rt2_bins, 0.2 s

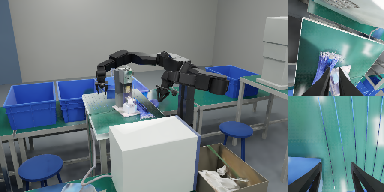R 561 -180 56, 1 0 -100, 98 -17 1, 52. L 274 334 145, 37 1 -93, 87 35 35, 15. Camera 891 1754 739, -32 -88 -34, -94 34 0

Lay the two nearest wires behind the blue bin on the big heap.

0 128 128 128 128 128 127 118 128 128 128 128 128 128 216
